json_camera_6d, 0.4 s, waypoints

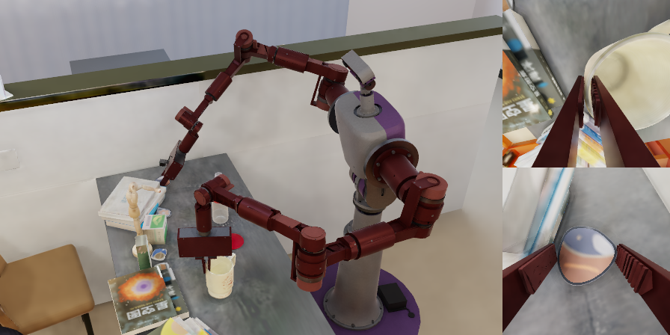R -366 49 2191, -53 69 49, 3 -57 82, 67. L -141 320 1669, -1 80 60, 100 -3 5, 7. Base. Camera 1327, 0 -83 -56
{"right": {"position": [-0.366, 0.049, 2.191], "rotation": [-0.845, -0.453, -0.283, 0.028, -0.567, 0.824], "gripper": 0.067}, "left": {"position": [-0.141, 0.320, 1.669], "rotation": [-0.053, -0.598, 0.800, 0.999, -0.028, 0.046], "gripper": 0.007}, "base": [0.000, 0.000, 0.000]}

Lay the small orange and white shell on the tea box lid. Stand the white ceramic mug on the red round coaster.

{"right": {"position": [-0.377, 0.011, 2.086], "rotation": [-0.817, -0.310, -0.486, -0.261, -0.554, 0.791], "gripper": 0.050}, "left": {"position": [-0.126, 0.282, 1.724], "rotation": [-0.369, -0.552, 0.748, 0.929, -0.211, 0.302], "gripper": 0.000}, "base": [0.000, 0.000, 0.000]}
